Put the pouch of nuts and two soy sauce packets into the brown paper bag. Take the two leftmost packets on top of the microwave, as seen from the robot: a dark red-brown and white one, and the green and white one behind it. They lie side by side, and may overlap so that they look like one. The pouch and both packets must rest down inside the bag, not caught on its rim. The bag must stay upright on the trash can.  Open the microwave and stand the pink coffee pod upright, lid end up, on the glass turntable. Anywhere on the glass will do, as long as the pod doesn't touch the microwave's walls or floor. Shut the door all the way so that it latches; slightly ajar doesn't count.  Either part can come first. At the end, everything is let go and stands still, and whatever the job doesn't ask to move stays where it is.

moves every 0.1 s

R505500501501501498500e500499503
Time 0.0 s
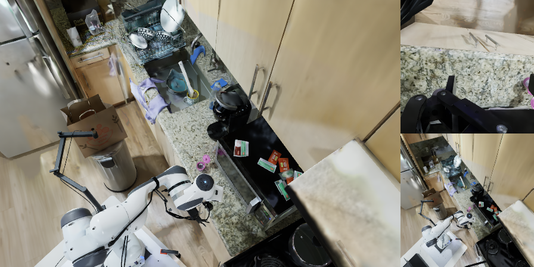C559 R508858375498599514442487581088e406770309

R520500501502503494500e502497510
R542500501504506488500e504495521
R564501498505510483500e509492533
R580502492505512479500e516491543
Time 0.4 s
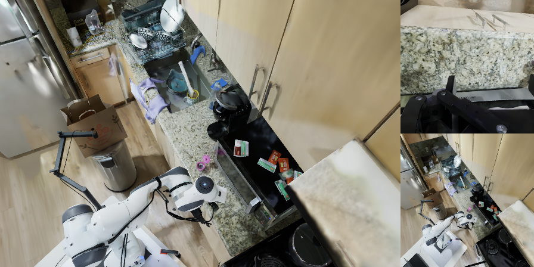C559 R520857375512598519447490584088e406769313

R589503484505512477500e523491546
R590504476504512477500e529492544
R583503470502512478500e532494537
R569502470501510481500e530497529
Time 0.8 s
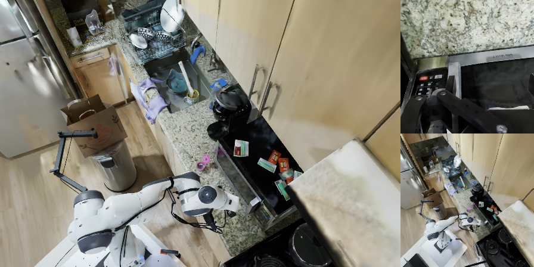C559 R545857369537591520458497591088e412767324

R549500477500507487500e523498520
R529498488500503492500e515499512
R516496496500501496500
R509494500
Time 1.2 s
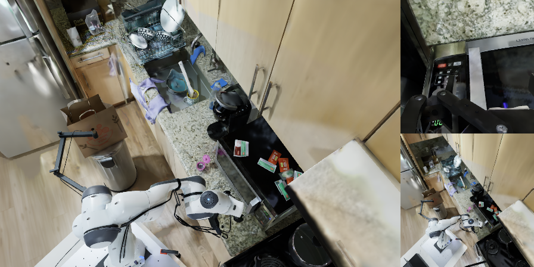C559 R554859365545587518463500593088e417767328

R507494501
R506495500
R506496500
R505497499
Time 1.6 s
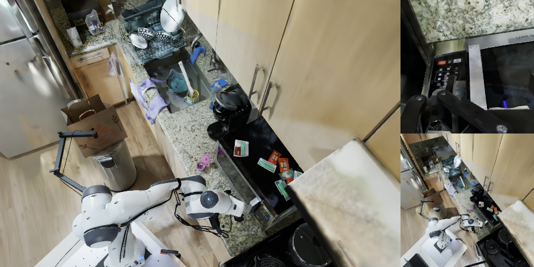C559 R555857365546587518463500593088e417767328

R504499499
R503500500
hold
hold
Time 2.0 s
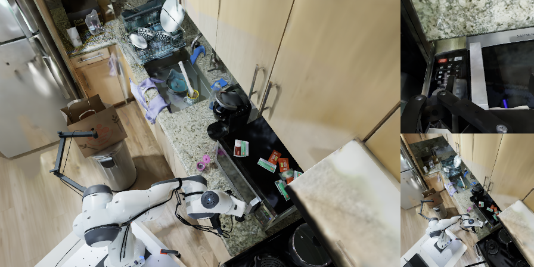C559 R555857365546587518462500593088e417767329

hold
hold
hold
hold
R511507501500496500487
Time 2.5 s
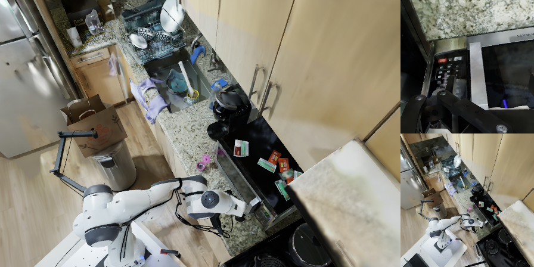C559 R556857365546587519462500593086e418767329

R523515503500491500487
R535522505500489500477
R543527507500488500486
R543525510500491500481
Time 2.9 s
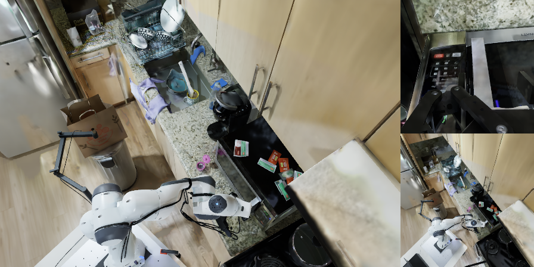C559 R562861366545586523454500589066e425767330

R541522513500494500489
R529513511499497500460
R518506508499498500460
R509501504500499500460
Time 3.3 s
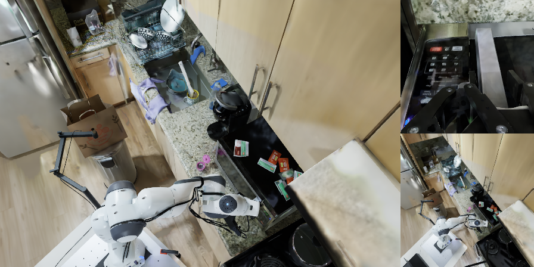C559 R571867369543587525450500587037e437769334

R504498501500499500460
R501497500500500500468
R500498501500500500476
R500498501500500500476
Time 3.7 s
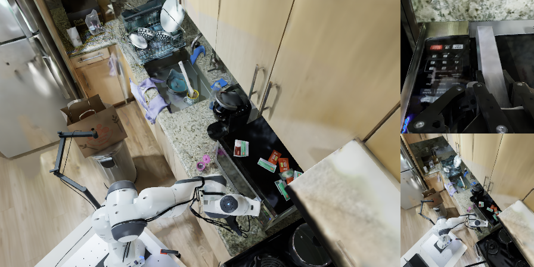C559 R572867369543587525450500586025e438769334

R500498501500500500476
R500498501
R500498501
R500498501
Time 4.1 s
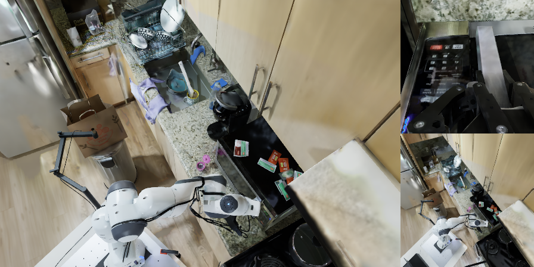C559 R572867369543587525450500586025e438769334

R500498501
R500498501
R500498501
R500498501
R500498501
R494498498500501500490
R489498496500503500490
R481498493500506500490
R473498491500509500490
R459498487501513500490
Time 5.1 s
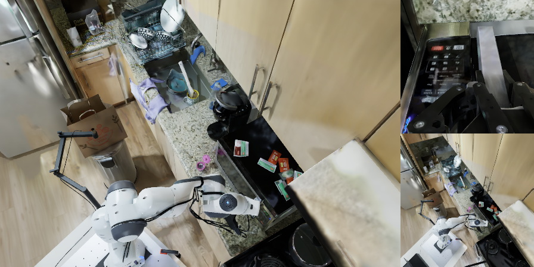C559 R571867369544587522453501588025e437769333

R445498483501516500490
R439498482502516500490
R431498483502517500490
R431498486501517499490
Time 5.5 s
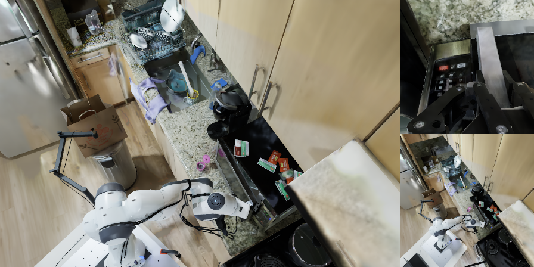C559 R560867365546587516466500594025e427767331

R437498489501516499490
R437498492500516499490
R437498494500516498490
R441498496500515498490
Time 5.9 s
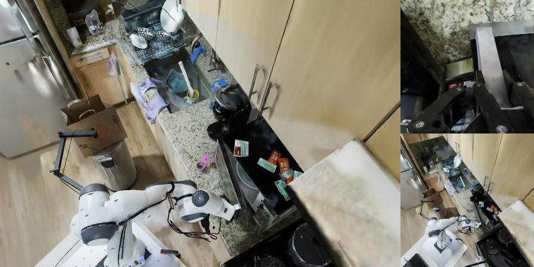C559 R548867362547587510479500598025e414767330

R439498499500516498490
R438498501499516498490
R441498503499516499490
R440498506499516498490
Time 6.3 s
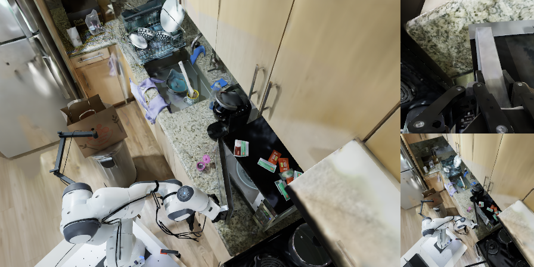C559 R532867361548587503496499600025e396770332

R440498508499516498490
R445497509499515498490
R445497511498515498490
R445497514499515498490
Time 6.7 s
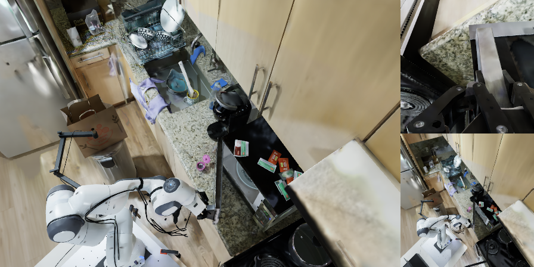C559 R518867363547588494512500599025e379777334

R450497514499514497490
R450497516499515497490
R451497518499515497490
R455497518499514497490
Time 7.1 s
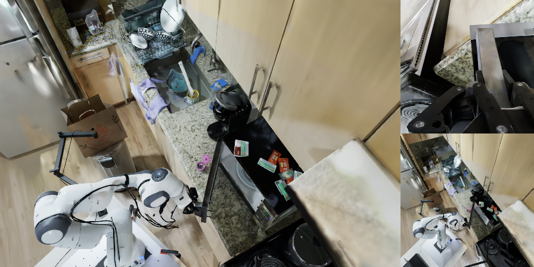C559 R505867367546588487526501597025e367785333

R456497520499514496490
R457497521500514496490
R461497520500513497490
R474497513500509498530
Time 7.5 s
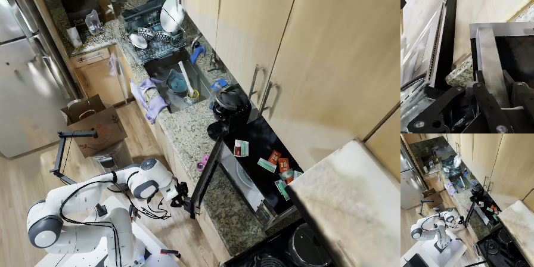C559 R492867373545587480539501592025e358794329

R486497506500506498530
R495498500500503499530
R497503495500504500521
R497507492500504502512
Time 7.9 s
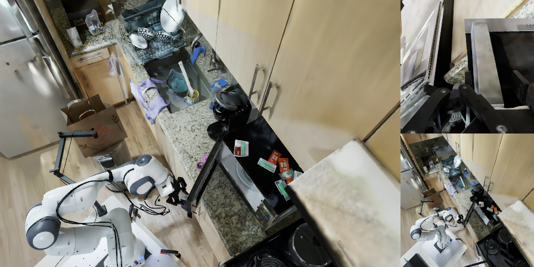C559 R489864376547586480541499591054e355796328

R497509492499504502500
R498507492499503501500
R500505493
R501503494
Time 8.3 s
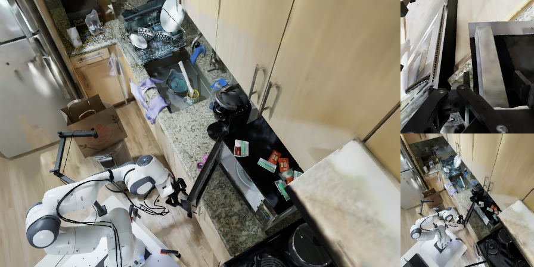C559 R488866375545587478543500590055e355797329

R501502496
R500500498
hold
hold
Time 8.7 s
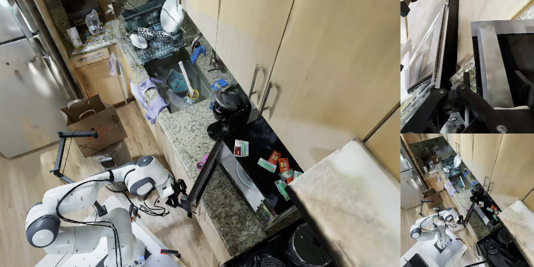C559 R488866374545586477544500590055e354797329

hold
hold
R489501512500499500506
R479500523500498499506
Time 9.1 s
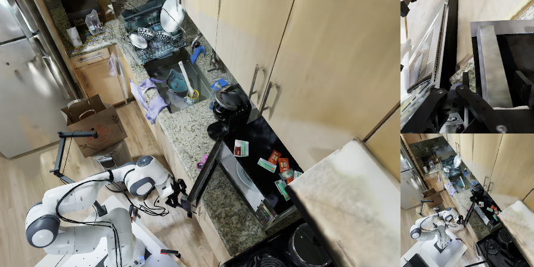C559 R488866374545586477544500590057e354798329

R472499530500497499505
R480503538500493496505
R491508542500490494505
R501513543500489493505
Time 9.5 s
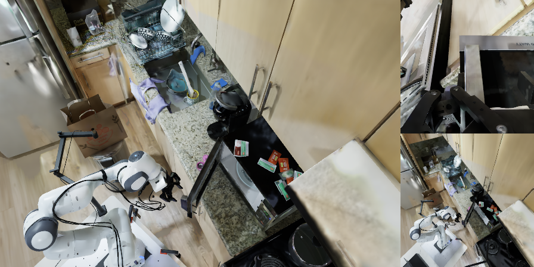C559 R482868384550584480537500593067e353800326

R511517545500487492504
R516522547500486492505
R518525547500486493505e521475531
R519527548501485494500
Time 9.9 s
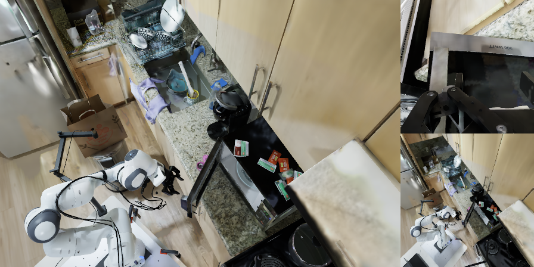C559 R484871395561578486525498597071e354798329

R520528549501485494500
R519527549501485495500
R518527550501484495508
R517525553501484495508
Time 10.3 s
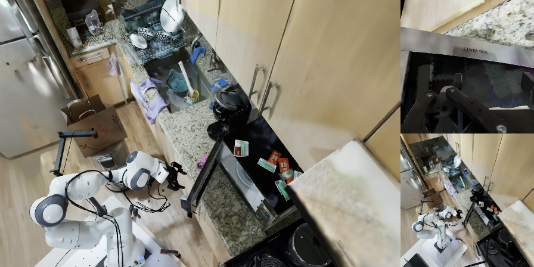C559 R490879407570571495509498600077e358795342

R516524554501484495506
R516524555501484495505
R515524555501483494505
R514522553502484495500
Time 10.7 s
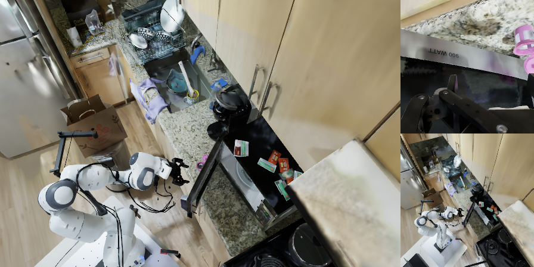C559 R495886419576565505494500600084e363795356

R510516543502488497500
R507512539502489498500
R505509537503490498500
R503508536503490498500
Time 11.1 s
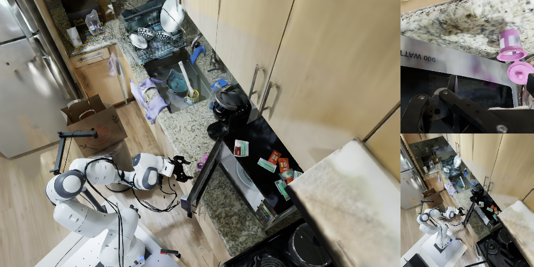C559 R498890427577562511485502599084e367797367

R503506532503491498500
R503503529503492498500
R503501527503493498500
R503500525503494498500
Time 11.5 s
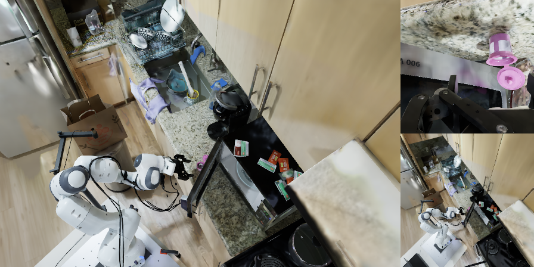C559 R499893431577561515480502598084e370799372

R502499525503494497500
R502499524503494497500
R502498523503494497500
R501497520503495498500
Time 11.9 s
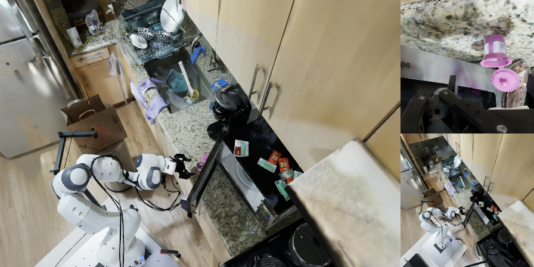C559 R500894434578560517477503597084e370801374

R500496518503496498500
R499495517503496499500
R498495517503496499500
R498495516504496499500
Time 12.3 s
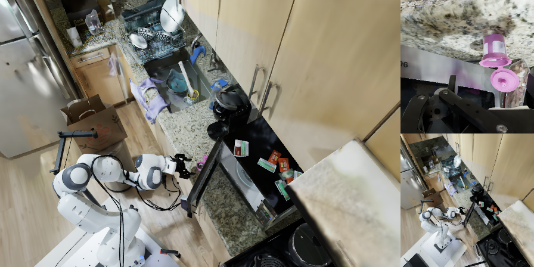C559 R500894434578560518476503597084e370801375

R498495516504497499500
R499496513503498500500
R500497509
R500498505
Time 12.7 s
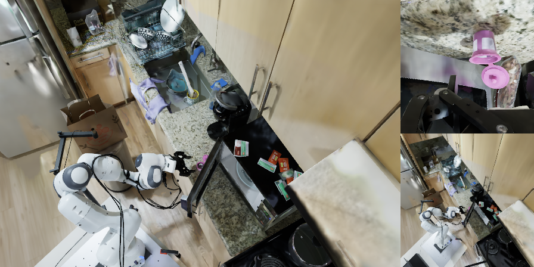C559 R500893438578559521474500597084e371801376

hold
hold
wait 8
R509510501500497500500
R518520503500494500500
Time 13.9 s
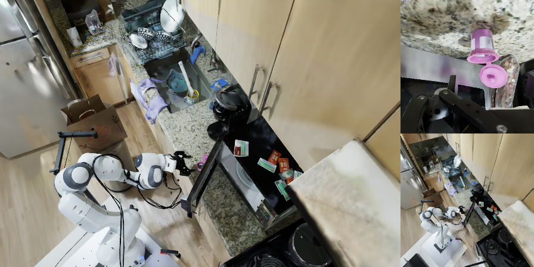C559 R501894439578558523472500596084e373802378

R527529504500493500495
R534533506500493500495
R533529509499495500492
R530525512499496499500
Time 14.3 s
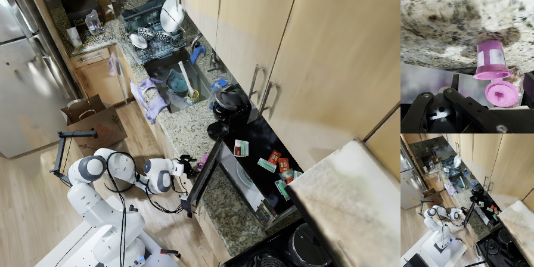C559 R508902439576559527467499595078e383804387

R519516512499497499491
R510510510499498498494
R504505508499498498500
R501503506499498498500
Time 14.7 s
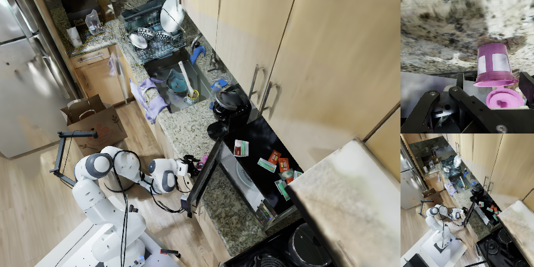C559 R512905441575560528466499594069e388807392

R501503504
R501502503
R502502502
R502501502
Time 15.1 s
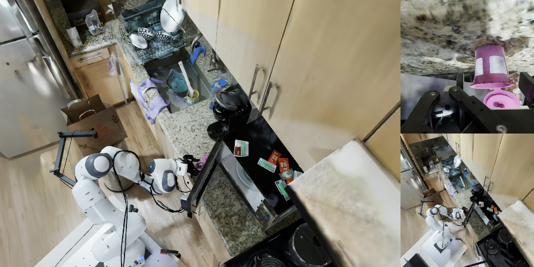C559 R512906442575559528465500594069e388808393

R502500501
hold
R501499500500501500491
R500499500500501500491
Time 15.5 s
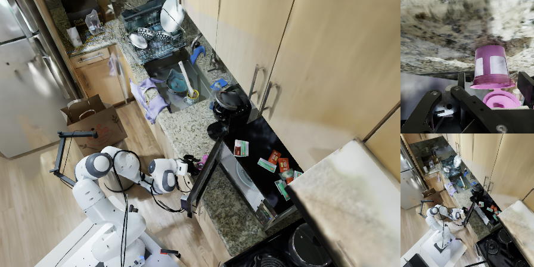C559 R513906442576559528465501593066e387809393

R500499500500501500494
hold
hold
hold
